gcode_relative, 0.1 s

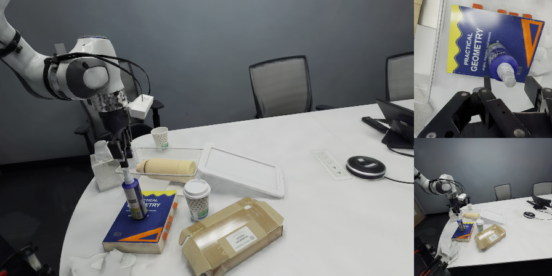R 511 53 262, 0 0 -100, -82 -58 0, 48. Camera 124 -535 637, 72 52 -45, 54 -83 -10

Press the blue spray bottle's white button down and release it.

G91 G1 X0.0 Y0.0 Z0.0 A0.0 B0.0 C0.0 S48.0
